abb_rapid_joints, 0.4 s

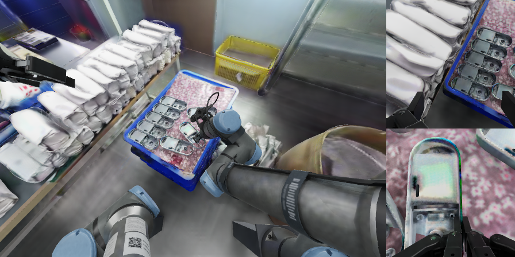R joints -40 -109 -132 -5 87 6, 449 4 21, 30 27 -91, 68 -73 0, 4. L joints -45 -55 -109 -86 70 40, 375 368 419, 47 0 -88, 1 -100 1, 88. Camera 129 6 654, 49 5 -87, 6 -100 -3
T_ROB_R: MoveAbsJ [-40.0,-108.6,-132.2,-5.1,86.7,5.9], vmax, fine, tool0;
T_ROB_R: g_MoveTo 4.4;
T_ROB_L: MoveAbsJ [-44.8,-54.6,-109.4,-85.5,70.4,40.2], vmax, fine, tool0;
T_ROB_L: g_MoveTo 87.6;

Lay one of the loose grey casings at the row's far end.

T_ROB_R: MoveAbsJ [-40.1,-104.5,-131.3,-10.2,86.8,5.8], vmax, fine, tool0;
T_ROB_R: g_MoveTo 0.1;
